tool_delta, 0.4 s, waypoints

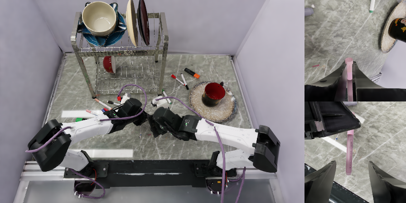R 43 823 349, -42 72 56, 85 10 52, 60. L -1 856 410, 45 69 56, 61 -70 37, 11. Camera 956, 2 87 50, 100 -2 0

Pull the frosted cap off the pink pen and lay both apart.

R481493519495495503496 L500500500500500500489
